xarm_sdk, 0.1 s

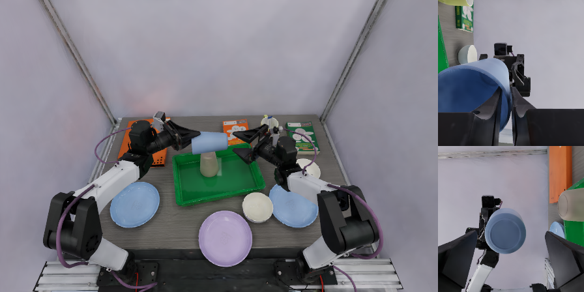R 397 -81 246, 69 73 -4, -4 -2 -100, 86. L 396 67 294, 60 -80 -9, 3 -9 100, 7. Camera -126 -23 882, 62 1 -78, 0 -100 -2
right.set_servo_cartesian([396.8, -81.2, 246.2, -92.2, 0.8, -43.5])
right.set_gripper_position(840)
left.set_servo_cartesian([396.2, 67.0, 293.8, 95.2, -1.7, 36.8])
left.set_gripper_position(64)

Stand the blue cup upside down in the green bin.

right.set_servo_cartesian([390.6, -83.2, 262.8, -90.1, -0.1, -42.9])
right.set_gripper_position(848)
left.set_servo_cartesian([395.6, 66.4, 304.1, 92.8, -3.0, 34.9])
left.set_gripper_position(0)
